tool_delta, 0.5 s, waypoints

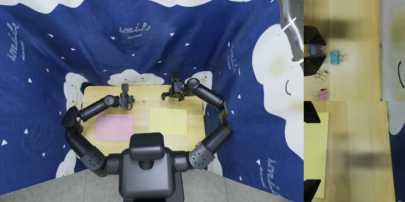R 129 1150 360, -10 99 -6, 99 10 -4, 108. L -191 1241 381, 0 98 21, 100 0 0, 21. Camera 1273, -1 96 29, 100 1 0

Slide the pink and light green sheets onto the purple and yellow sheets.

R500500500500500500500 L507500464500499500502
